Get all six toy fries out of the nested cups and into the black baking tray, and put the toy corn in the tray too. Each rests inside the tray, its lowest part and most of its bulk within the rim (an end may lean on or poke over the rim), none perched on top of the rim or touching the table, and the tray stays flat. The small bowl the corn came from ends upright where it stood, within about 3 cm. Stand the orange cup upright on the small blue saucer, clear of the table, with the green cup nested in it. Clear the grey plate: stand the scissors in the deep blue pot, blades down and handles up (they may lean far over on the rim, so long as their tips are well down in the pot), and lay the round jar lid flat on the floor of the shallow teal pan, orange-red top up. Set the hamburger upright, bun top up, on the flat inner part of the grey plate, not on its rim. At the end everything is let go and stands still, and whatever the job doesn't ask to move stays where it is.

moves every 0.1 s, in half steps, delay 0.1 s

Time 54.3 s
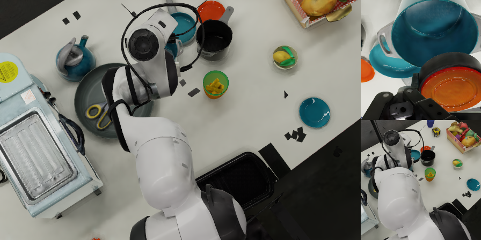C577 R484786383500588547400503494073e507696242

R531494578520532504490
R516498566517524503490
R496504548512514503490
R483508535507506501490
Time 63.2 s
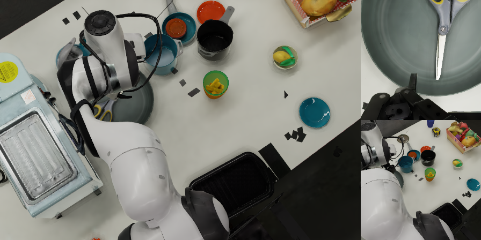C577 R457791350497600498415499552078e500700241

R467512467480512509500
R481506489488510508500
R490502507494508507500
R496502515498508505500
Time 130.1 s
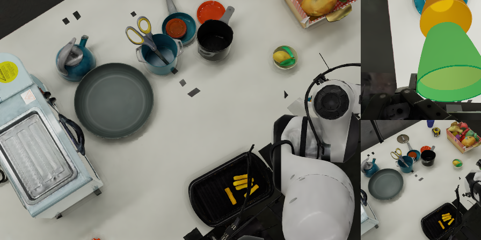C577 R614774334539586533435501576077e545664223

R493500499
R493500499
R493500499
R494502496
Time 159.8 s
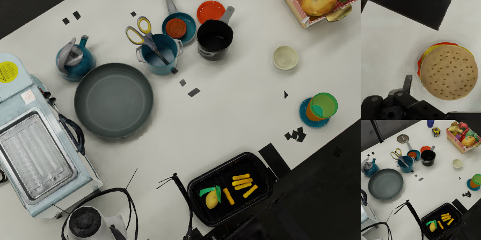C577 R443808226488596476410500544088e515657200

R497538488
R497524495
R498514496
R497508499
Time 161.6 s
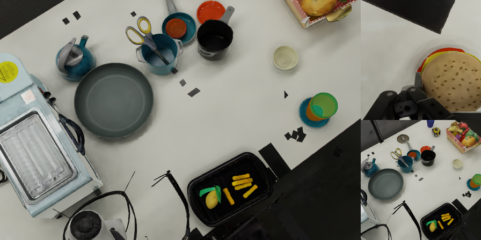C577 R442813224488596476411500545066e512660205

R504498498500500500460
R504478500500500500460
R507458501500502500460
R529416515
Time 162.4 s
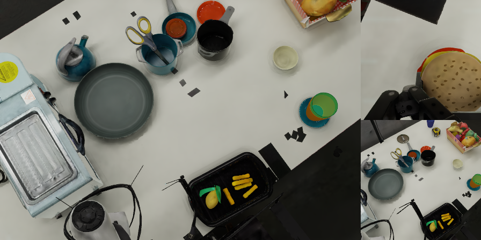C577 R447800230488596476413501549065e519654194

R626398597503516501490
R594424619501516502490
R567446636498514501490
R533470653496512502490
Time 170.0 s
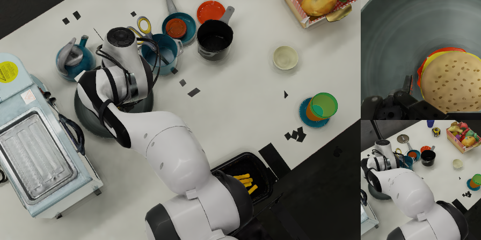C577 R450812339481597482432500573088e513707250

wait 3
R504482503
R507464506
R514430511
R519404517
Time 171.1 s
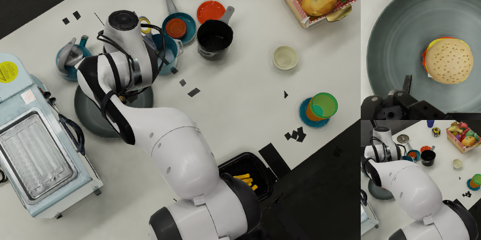C577 R455793342482597482432501573088e515699248

R515438526
R509458523
R500480518
R496494515
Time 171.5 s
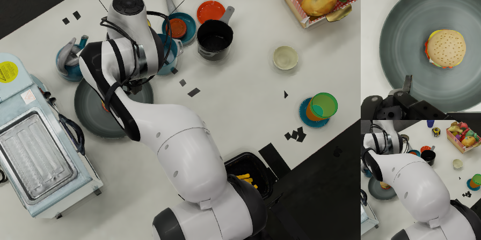C577 R459782344482597482433501574088e517697247

R493500512
R493502512
R491504513
R492504511
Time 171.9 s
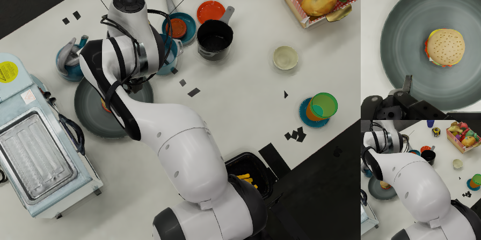C577 R459781345482597482433501574088e517697247

R493506508
R495504504
R496502502
hold
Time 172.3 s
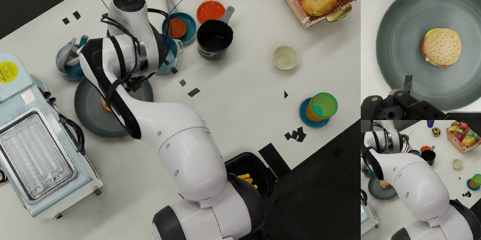C577 R459782346481597482432500574088e517699248

hold
hold
hold
hold
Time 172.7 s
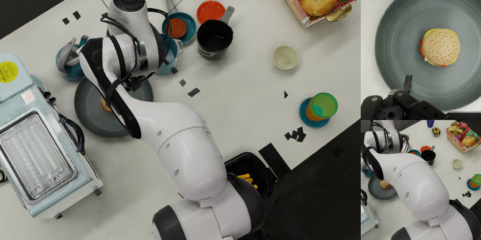C577 R458782346481597482432500573088e517699248

hold
hold
hold
hold
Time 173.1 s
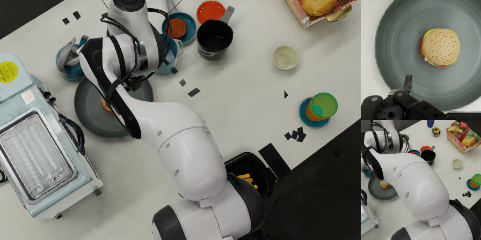C577 R458782346481597482432500573088e517699248

hold
hold
hold
hold
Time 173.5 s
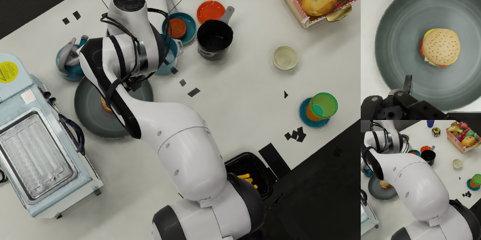C577 R458782346481597482432500573088e517699248

hold
hold
hold
hold
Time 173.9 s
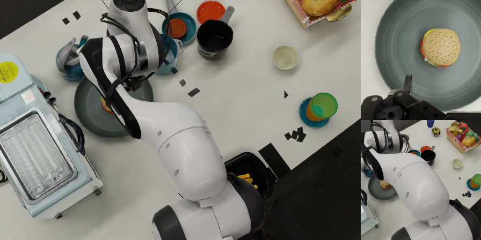C577 R458782346481597482432500573088e517699248

done
